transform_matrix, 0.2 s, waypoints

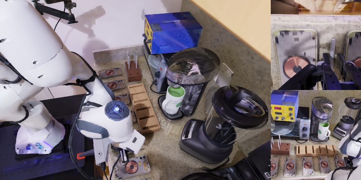R 337 -175 16, 0 0 -100, -2 100 0, 17. Camera 324 -455 749, 15 65 -75, 97 -23 0
matrix: -1.000 -0.019 -0.002 0.337 -0.019 1.000 0.004 -0.175 0.002 0.004 -1.000 0.016; gripper: 0.017

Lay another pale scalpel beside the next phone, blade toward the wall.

matrix: -1.000 -0.022 -0.002 0.336 -0.022 1.000 0.001 -0.174 0.002 0.001 -1.000 0.035
